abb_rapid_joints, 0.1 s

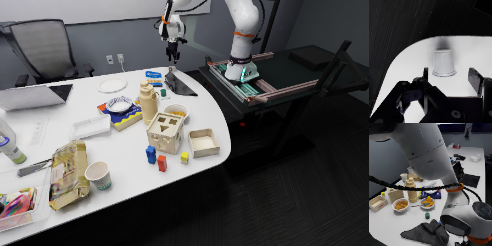R joints -38 38 -18 -123 40 159 -113, 279 -477 83, 5 -3 -100, -38 92 -4, 64. Camera 710 888 732, -27 -68 -68, -93 36 0
MoveAbsJ [-38.2,38.1,-17.8,-123.3,39.8,159.1,-112.9], vmax, fine, tool0;
g_MoveTo 64.0;

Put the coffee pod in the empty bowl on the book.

MoveAbsJ [-39.9,40.3,-16.1,-121.4,40.7,159.2,-114.2], vmax, fine, tool0;
g_MoveTo 63.7;
